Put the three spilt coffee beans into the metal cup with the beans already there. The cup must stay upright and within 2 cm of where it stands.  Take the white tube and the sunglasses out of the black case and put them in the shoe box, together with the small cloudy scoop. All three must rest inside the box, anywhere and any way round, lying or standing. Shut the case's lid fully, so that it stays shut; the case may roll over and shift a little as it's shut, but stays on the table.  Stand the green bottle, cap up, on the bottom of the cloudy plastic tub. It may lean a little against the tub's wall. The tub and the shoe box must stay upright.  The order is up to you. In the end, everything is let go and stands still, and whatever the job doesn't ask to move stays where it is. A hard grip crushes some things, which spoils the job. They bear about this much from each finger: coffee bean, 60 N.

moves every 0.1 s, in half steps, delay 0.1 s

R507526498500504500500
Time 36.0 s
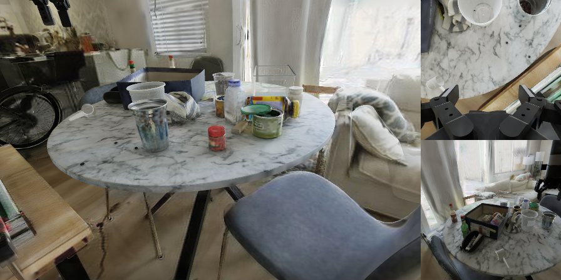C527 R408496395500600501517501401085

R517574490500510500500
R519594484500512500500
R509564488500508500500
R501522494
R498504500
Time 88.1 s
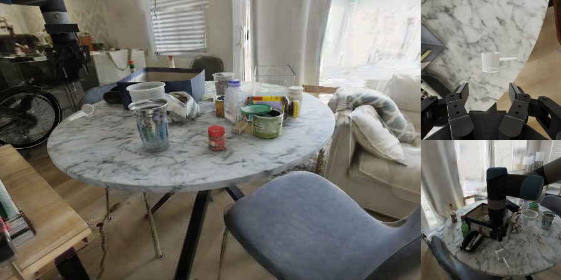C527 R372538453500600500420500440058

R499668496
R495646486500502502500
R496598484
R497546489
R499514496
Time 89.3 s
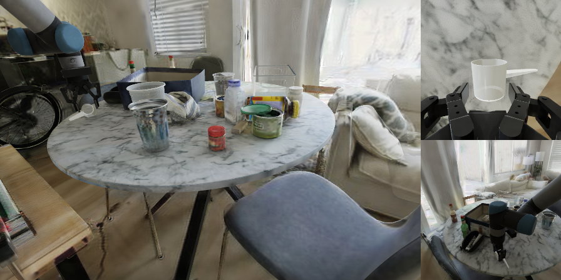C527 R371566452500600500420500440050

R500500500500500500460
R500500500500500500460
R500500500500500500460
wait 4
R500488500
R500476500
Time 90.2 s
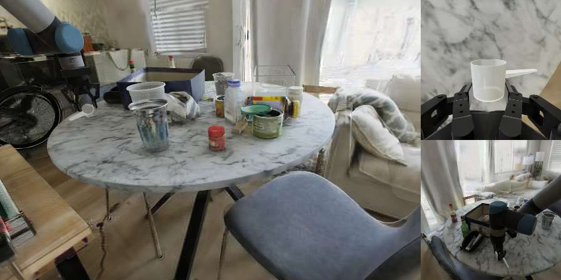C527 R371566452500600500420500440043

R500478500
R501488502
hold
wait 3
R506492510500498500490
R523470531500490500490
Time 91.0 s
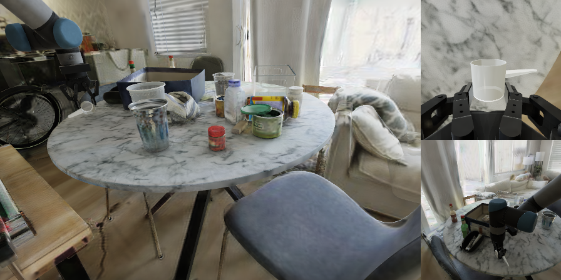C527 R371563452500600500420500440043

R547438559500480500490
R569404584500470500490
R585376594500462500490
R596352593500456500490
R597338581500454500490
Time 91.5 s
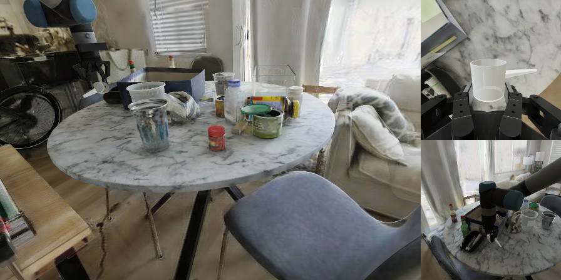C527 R384543467500600500433500425043

R592330567500454500490
R581336547500458500490
R567356529500464500490
R549386517500472500490
R531430508500482500490
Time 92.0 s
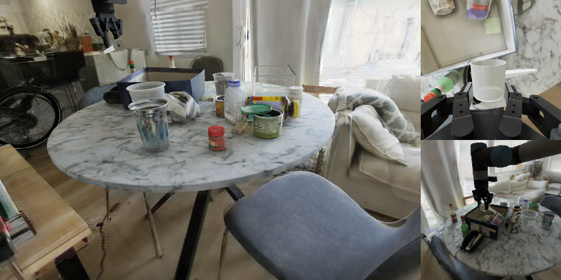C527 R403507480500600500461500408043

R514472503498492500490
R504496501
R502504500
R502504500
R502504500
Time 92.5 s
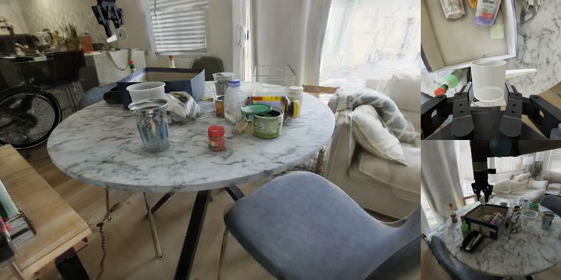C527 R405500480500600500466500406043

R500504502
hold
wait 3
R507518504500498500490
R526566513500494500490
R546630520500488500490
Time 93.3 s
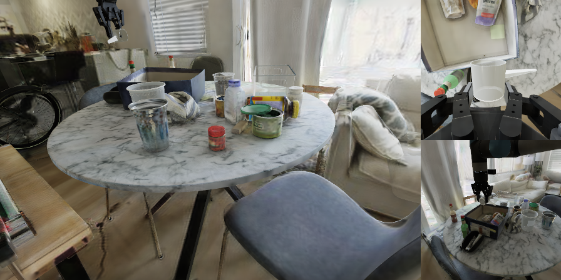C527 R407504481500600500468500405043

R562688518500484500490
R564720506500482500490
R558728490500480500490
R547712477500480502490
R532672471500484502490
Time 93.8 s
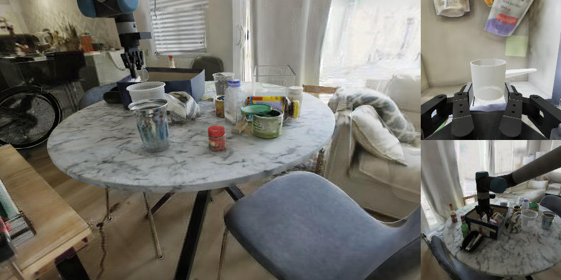C527 R419545483501600500480500402043

R517612475500490502490
R505552487
R500514494
R499502498
R499502498
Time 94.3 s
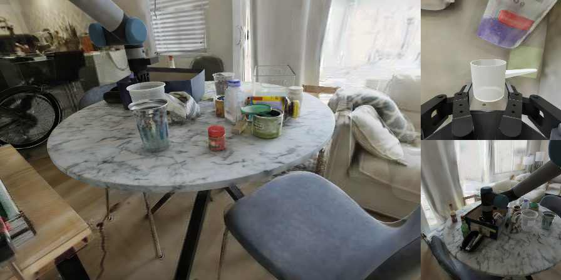C527 R423564480500600500486500401043

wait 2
R499500498500500500515
R499500498500500500515
R500500498500500500515
R500498500500500500512
hold
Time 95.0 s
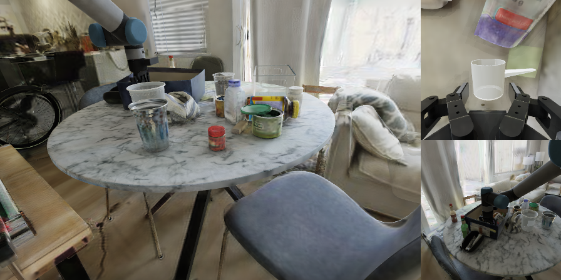C527 R422564479500600500486500401057

hold
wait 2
R501488511
R503460536
R504422567
R498390590
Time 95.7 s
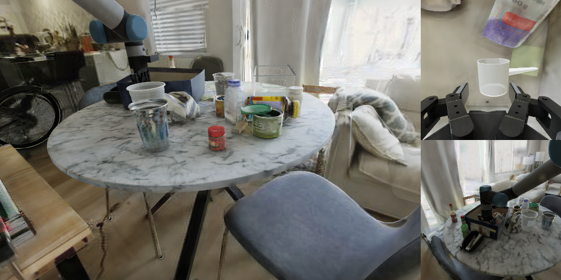C527 R423559483500600500486500401058

R491366599
R483356593
R476360578
R473384559
R478426536
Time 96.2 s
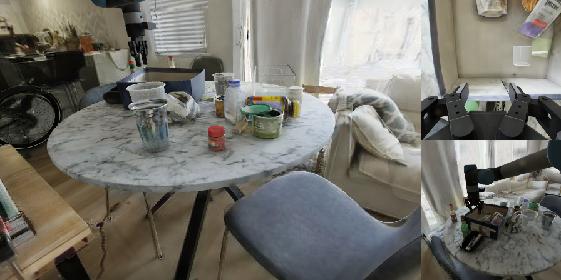C527 R420529503500600500486500401058

R490472516
R497498503
R500506502
R500506502
R500506502
R500504502
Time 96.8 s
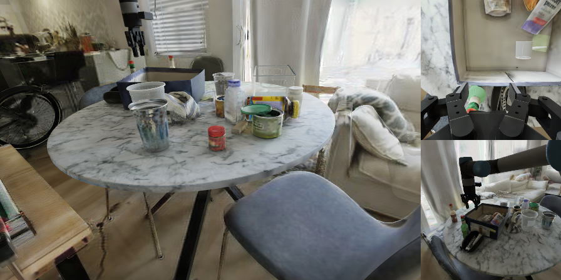C527 R418522506500600500486500401058

hold
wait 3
R467500523
R407500563
R381502577
R421502550
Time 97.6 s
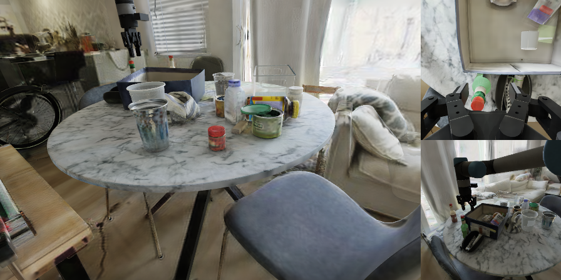C527 R409522512500600500486500401058

R476502514
hold
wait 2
R502526500
R501574502
R500594502
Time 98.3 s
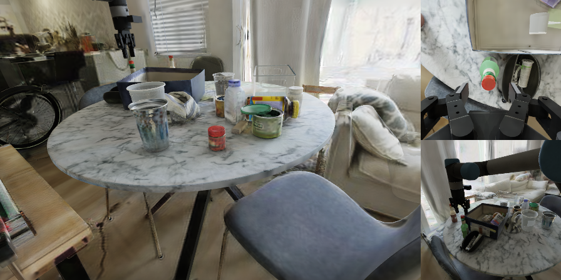C527 R402525517500600500486500401058

R500564500
R498520500
hold
hold
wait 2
R500502500500500500460
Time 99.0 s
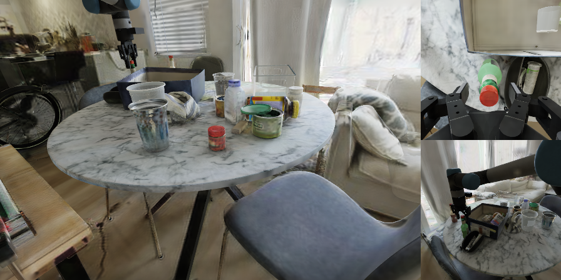C527 R402534517500600500486500401058

R500502500500500500460
R500502498500500500460
R500502498500500500460
R500500500500500500472
R500500500500500500475
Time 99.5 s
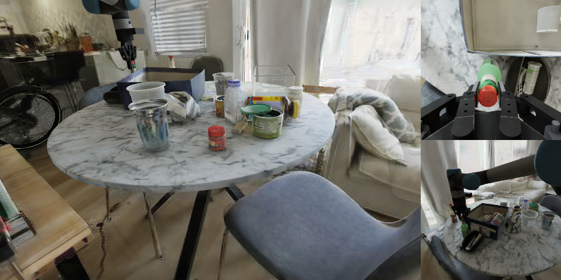C527 R402535517500600500486500401025

R500500500500500500475
R500500500500500500475
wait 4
R500490500
R500482500
R500484500
R500488500
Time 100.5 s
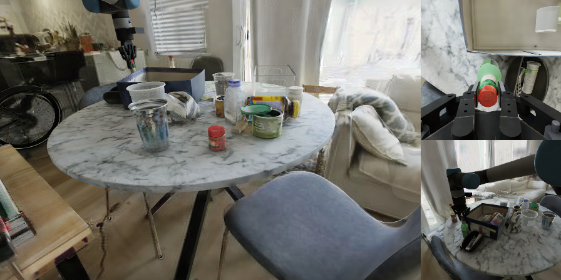C527 R402534517499600499486499401025

R501490502
R501488502
R501488502
R501490502
R501492502
R501494502
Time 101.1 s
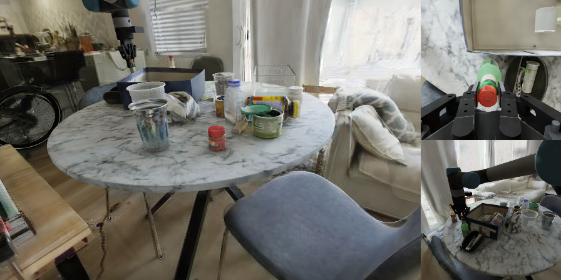C527 R402533517499600500486499401025

R500496500
R500496500
hold
hold
hold
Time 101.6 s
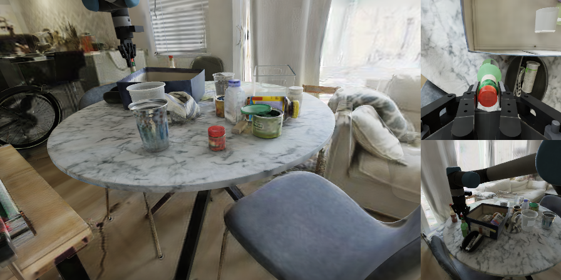C527 R402533517500600500486500401025

hold
R501480504
R504426509
R505360512
R501320504
R498324493
R495374488
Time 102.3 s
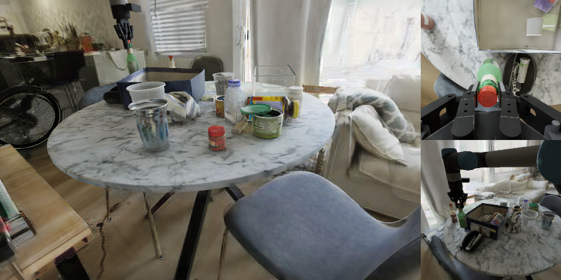C527 R403508518500600500486500401025

R496440493
R499484498
hold
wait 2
R510498492
R542490465
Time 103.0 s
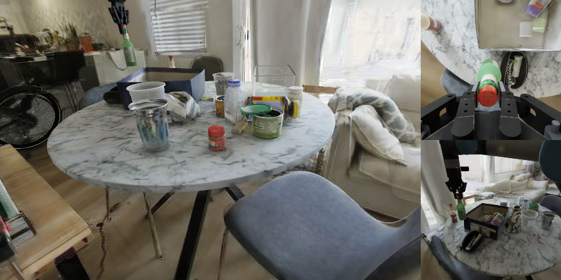C527 R402496517500600500486500401025

R585482427
R622474385
R645472345
R650474309
R643480281
